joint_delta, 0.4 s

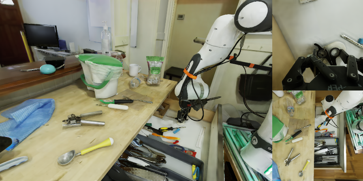R joints -18 26 -16 -147 38 169 -37, 307 -272 -172, -2 2 -100, 55 84 1, 68. Camera 470 524 410, 20 -87 -45, -97 -25 5

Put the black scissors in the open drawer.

R487497514494519517473512
